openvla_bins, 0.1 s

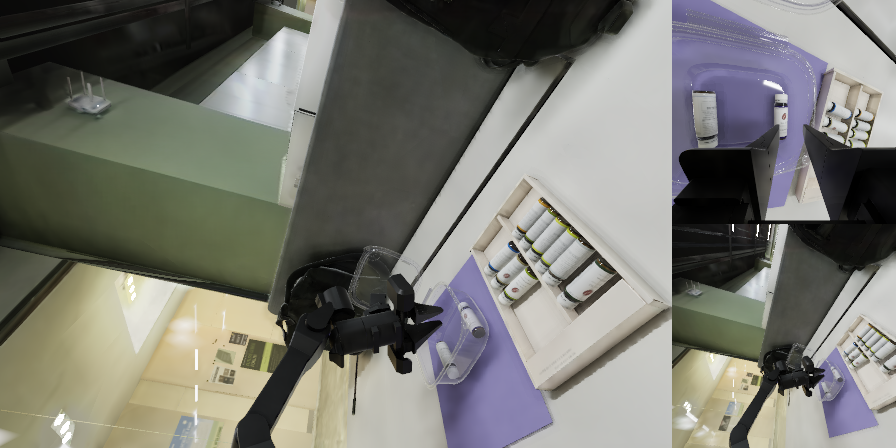R 188 176 591, 97 -15 19, -6 -92 -38, 27. Camera 390, -96 -25 -13

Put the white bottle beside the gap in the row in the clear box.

128 121 118 102 125 129 85
